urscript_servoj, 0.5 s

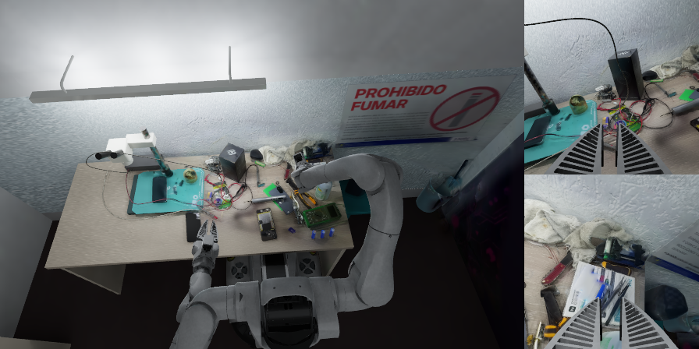R joints 50 -14 -154 -115 155 -3 -45, 616 -191 171, 60 -24 -76, 15 -90 41, 25. L joints 159 22 -19 -166 -13 27 10, 370 271 184, 93 -2 -37, -13 -95 -28, 18. Camera -146 49 1367, 53 -1 -85, -6 -100 -2
servoj([0.8762, -0.2392, -2.6903, -1.9985, 2.6992, -0.0503, -0.7899]) # right
rq_move(202) # right
servoj([2.7718, 0.3861, -0.3388, -2.9015, -0.2190, 0.4676, 0.1679]) # left
rq_move(218) # left

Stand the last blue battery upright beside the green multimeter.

servoj([0.7535, -0.2411, -2.7111, -2.0649, 2.6593, 0.2833, -0.8946]) # right
rq_move(204) # right
rq_move(217) # left
